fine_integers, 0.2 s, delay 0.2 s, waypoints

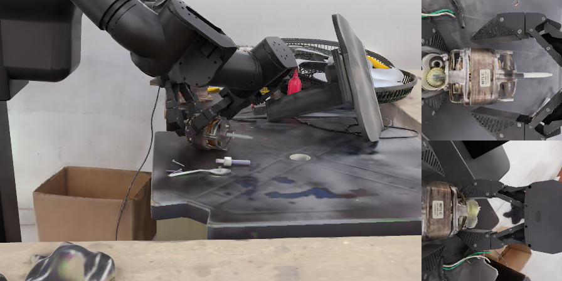R 313 69 38, -55 47 -69, 64 77 0, 96. L 282 104 25, 25 -22 -94, -65 -76 1, 54. Camera 232 -1278 428, 7 95 -30, 100 -7 0
31320,6926,3790,-8087,-22186,-3473,9565,28153,10449,2479,27983,-10281,4730,5353

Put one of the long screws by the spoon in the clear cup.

31302,6908,3744,-8184,-22147,-3418,9564,28140,10423,2491,27953,-10262,4897,7216
